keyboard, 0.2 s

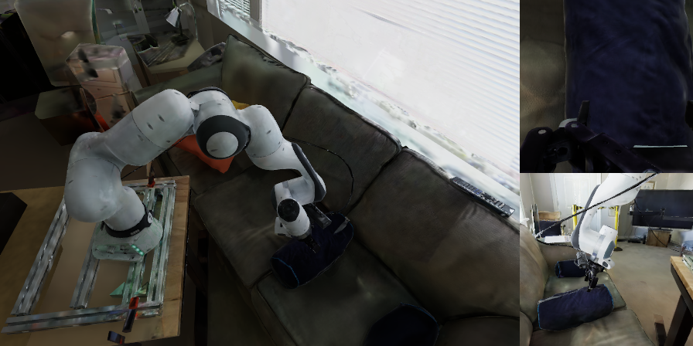R 196 999 442, 31 94 13, 59 -9 -80, 88. Camera 1353, 0 78 63, 100 0 0

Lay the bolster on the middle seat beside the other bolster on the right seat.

> d8 f13 s2 x1
